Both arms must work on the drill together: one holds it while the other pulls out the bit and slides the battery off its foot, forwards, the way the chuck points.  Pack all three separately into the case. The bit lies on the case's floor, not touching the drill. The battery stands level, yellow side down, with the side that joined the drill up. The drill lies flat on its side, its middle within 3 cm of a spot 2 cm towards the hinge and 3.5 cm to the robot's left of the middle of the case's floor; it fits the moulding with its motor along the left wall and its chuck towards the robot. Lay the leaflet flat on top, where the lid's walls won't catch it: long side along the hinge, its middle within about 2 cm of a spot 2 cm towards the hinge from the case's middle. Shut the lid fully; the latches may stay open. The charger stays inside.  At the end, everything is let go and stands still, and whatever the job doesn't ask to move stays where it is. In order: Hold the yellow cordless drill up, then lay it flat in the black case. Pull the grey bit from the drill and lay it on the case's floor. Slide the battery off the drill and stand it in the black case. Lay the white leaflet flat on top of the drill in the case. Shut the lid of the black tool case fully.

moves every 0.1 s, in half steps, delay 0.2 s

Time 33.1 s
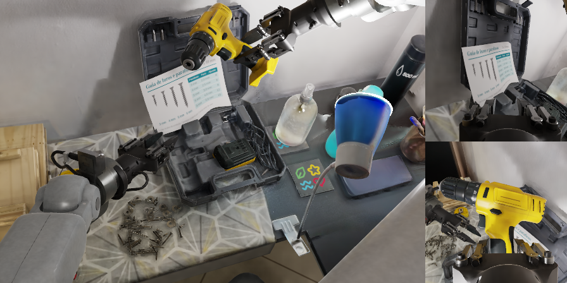C554 R529656415429570502506503600043e665582377 L500703398550533580585465461039e456633263

L461500512497472483495
L475510519498482489495
L486516524500490493500
L489516527501492496500
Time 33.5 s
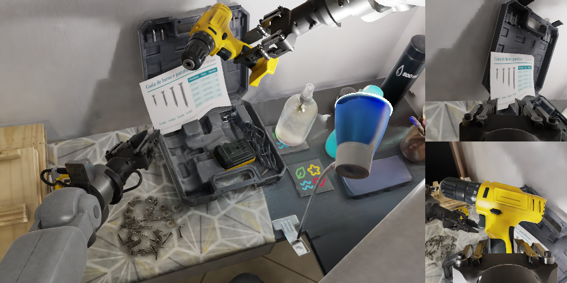C554 R529656415429570502506503600043e665582377 L492703400537530588586454479032e457636258

L490512515
L495510511
L495508514
L500508514
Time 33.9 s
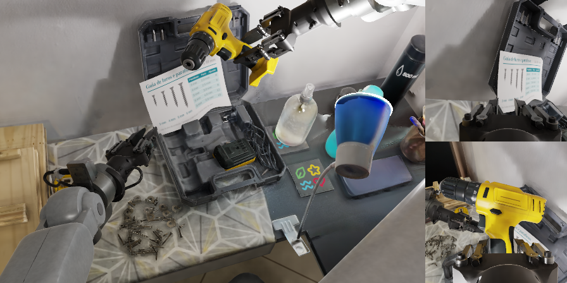C554 R529656415429570502506503600043e665582377 L490705403534529589586451483030e460639261

L497510512e515512510
L497510512e513512509
L498510511
L499506509
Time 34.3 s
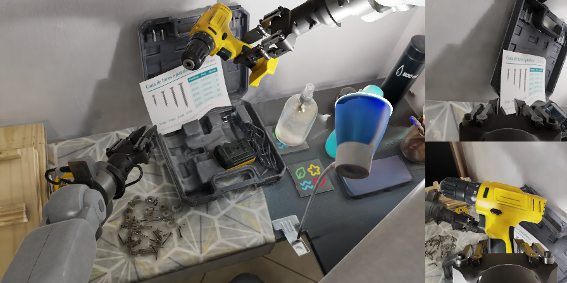C554 R529656415429570502506503600043e665582377 L490708406534529589586451483030e462640264

L497502505
hold
hold
hold
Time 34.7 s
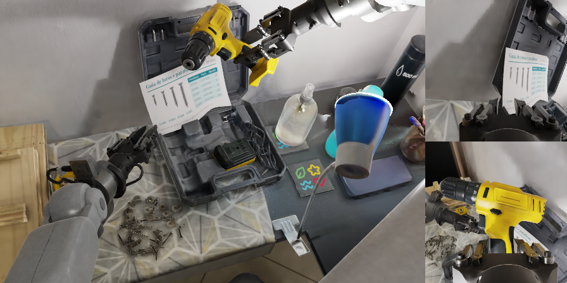C554 R529656415429570502506503600043e665582377 L490709407534529589586451484030e463641266

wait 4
L505504511
L510506521
L515508532
L512510535
L508510527500500500494
